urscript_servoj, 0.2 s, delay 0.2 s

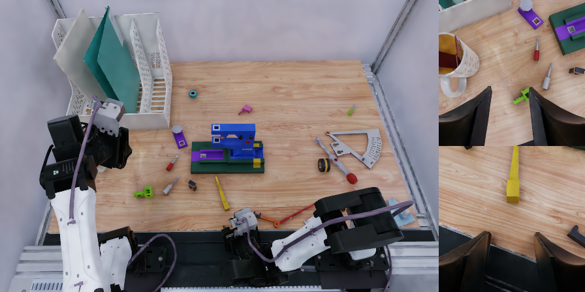R joints 100 105 37 7 70 59, 91 14 21, 89 34 -31, 36 -93 1, 47. L joints 16 44 56 -51 28 24, 229 302 238, 78 -26 -57, -34 -94 -4, 37. Camera -200 51 920, 53 0 -85, -1 -100 -1
servoj([1.7535, 1.8273, 0.6456, 0.1145, 1.2184, 1.0289]) # right
rq_move(111) # right
servoj([0.2870, 0.7667, 0.9699, -0.8867, 0.4889, 0.4172]) # left
rq_move(142) # left

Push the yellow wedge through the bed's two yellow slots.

servoj([1.7072, 1.8347, 0.6338, 0.2373, 1.2371, 0.9272]) # right
rq_move(109) # right
rq_move(146) # left
